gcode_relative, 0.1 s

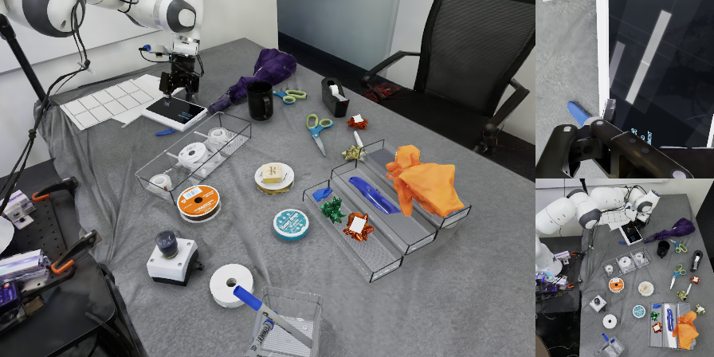R 579 295 26, -41 -15 -90, 85 30 -44, 88. Camera 257 -722 612, 40 62 -67, 81 -58 -5

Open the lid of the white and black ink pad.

G91 G1 X-1.0 Y-0.7 Z3.4 A-0.1 B0.3 C0.0 S88.4
